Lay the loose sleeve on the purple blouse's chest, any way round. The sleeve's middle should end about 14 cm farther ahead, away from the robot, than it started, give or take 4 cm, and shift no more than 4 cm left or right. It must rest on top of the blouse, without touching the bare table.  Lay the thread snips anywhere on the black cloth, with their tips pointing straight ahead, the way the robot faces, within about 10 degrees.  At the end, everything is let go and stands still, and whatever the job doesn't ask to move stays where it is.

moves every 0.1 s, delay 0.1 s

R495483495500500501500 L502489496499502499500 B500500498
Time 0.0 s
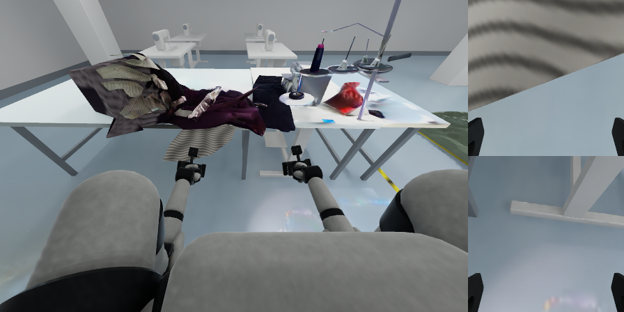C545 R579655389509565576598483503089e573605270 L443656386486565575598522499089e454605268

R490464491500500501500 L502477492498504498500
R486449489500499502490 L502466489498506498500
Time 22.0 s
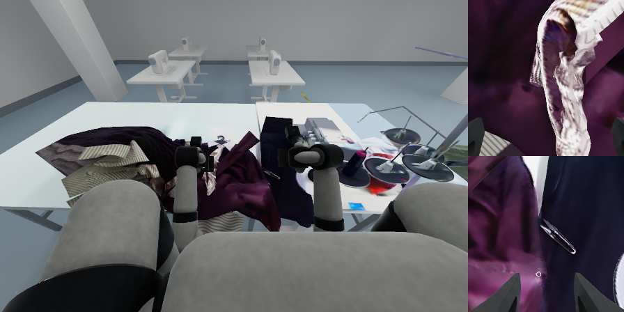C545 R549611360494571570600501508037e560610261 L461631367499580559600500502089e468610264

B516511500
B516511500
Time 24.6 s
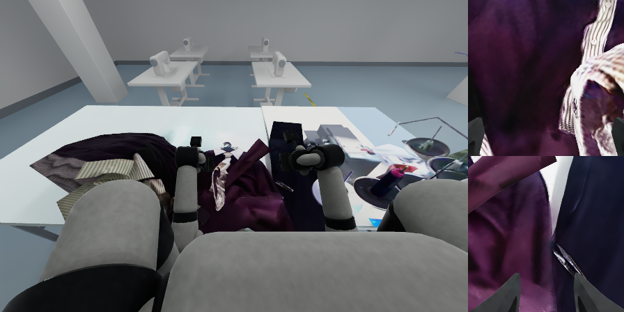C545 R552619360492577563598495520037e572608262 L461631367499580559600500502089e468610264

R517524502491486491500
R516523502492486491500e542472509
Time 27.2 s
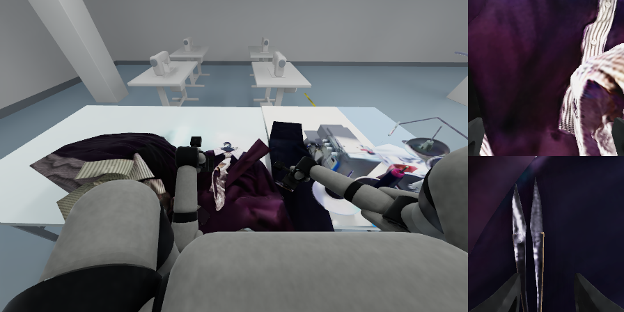C545 R569667367496596528567482572037e595580284 L461631367499580559600500502089e468610264

hold
hold
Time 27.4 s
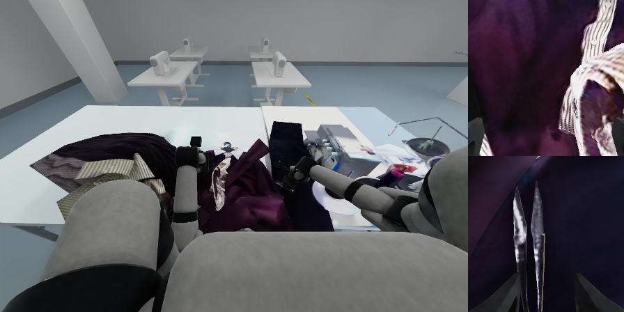C545 R569668367496596528567482572037e594580284 L461631367499580559600500502089e468610264

hold
R498501498
R497503497
R496504496
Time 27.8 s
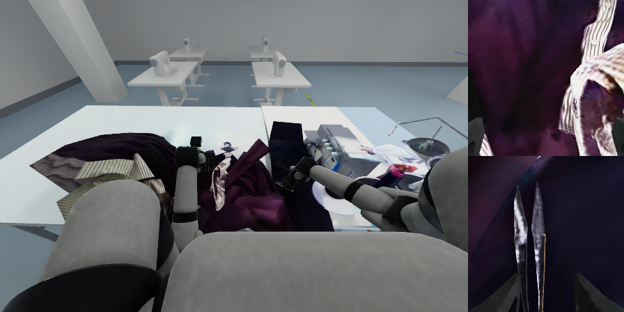C545 R569668367496596528567482572037e594580284 L461631367499580559600500502089e468610264

R496504495
R498505497
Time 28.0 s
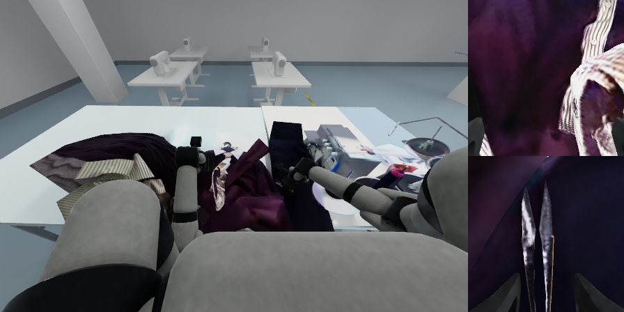C545 R568669365495596527567483572037e594581283 L461631367499580559600500502089e468610264

R499507498
R499505500
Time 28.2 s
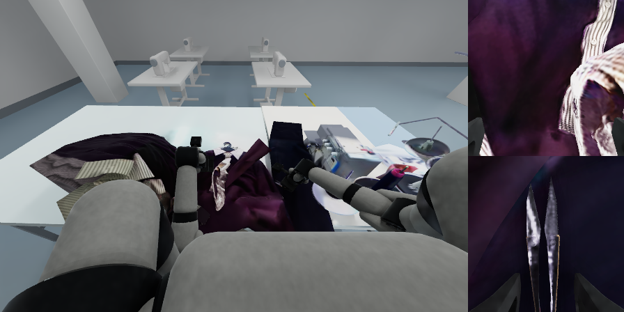C545 R567670365495596527567483572037e594581283 L461631367499580559600500502089e468610264

R501505500
R501504500
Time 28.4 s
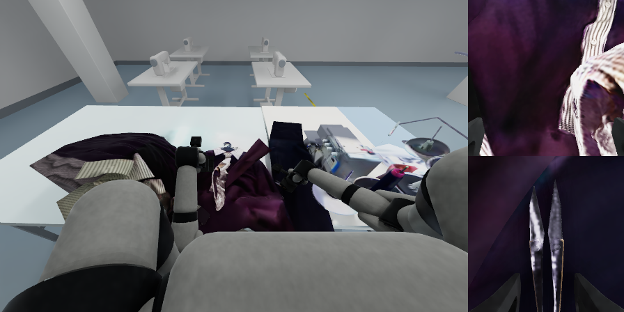C545 R567671365495596527567483572037e593582283 L461631367499580559600500502089e468610264

R500500500
R500500500
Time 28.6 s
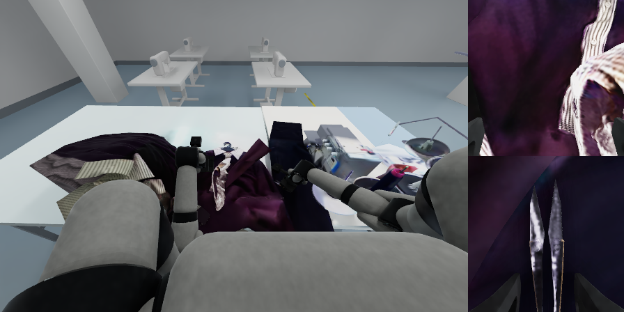C545 R567671365495596528567483572037e593582283 L461631367499580559600500502089e468610264

R500499500
R501498499
R501498499
R501497499
R501497498
R501497498
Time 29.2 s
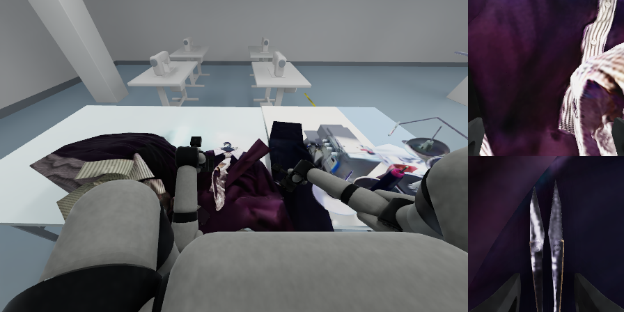C545 R567671366495596528567482572037e593582283 L461631367499580559600500502089e468610264

R502501498
R502504498
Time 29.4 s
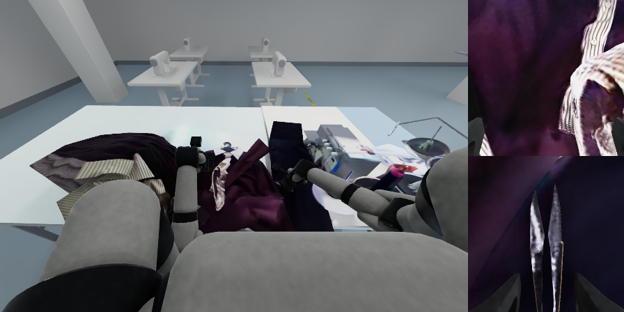C545 R567670366495596528567482572037e593582283 L461631367499580559600500502089e468610264

R501505498
R502506498
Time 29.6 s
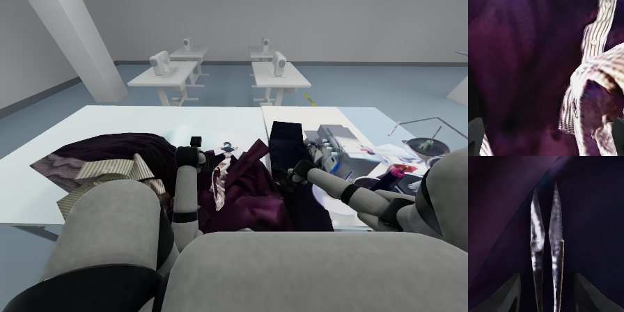C545 R567671365495596528567482572037e593582283 L461631367499580559600500502089e468610264

R500500500
R500500500
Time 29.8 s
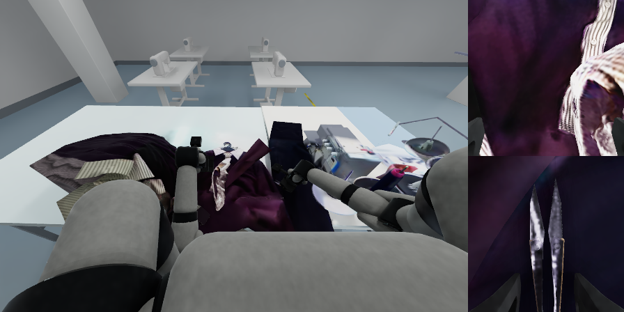C545 R567671365495596528567482572037e593582283 L461631367499580559600500502089e468610264

R500499499
R500498499
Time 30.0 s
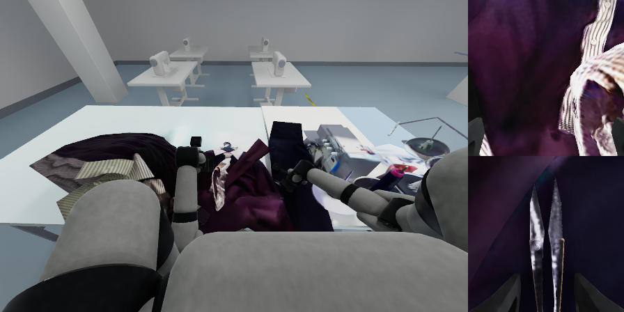C545 R567671366495596528567482572037e593582283 L461631367499580559600500502089e468610264

R500498498
R501497498
R501497498
R501498498
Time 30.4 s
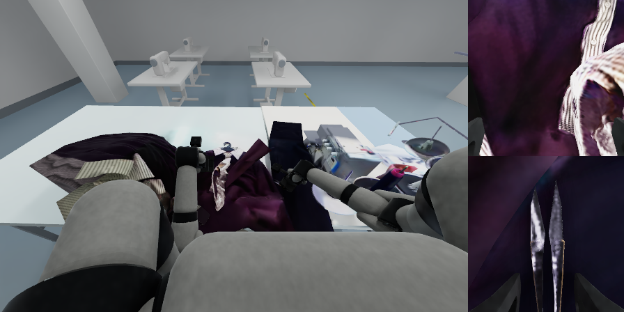C545 R567671366495596528567482572037e593582283 L461631367499580559600500502089e468610264

R502499498
R502499498
